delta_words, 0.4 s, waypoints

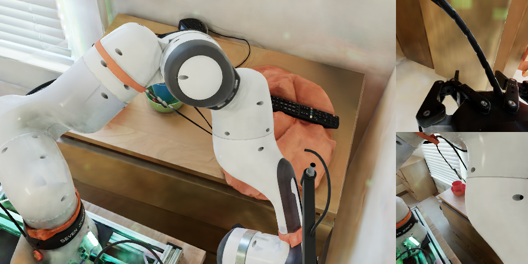R 233 1127 525, 48 50 72, 17 -86 48, 78. Camera 1059, 0 80 59, 100 0 0

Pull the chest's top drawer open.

R right 1 up 2 away 2 tipaway 0 open 1
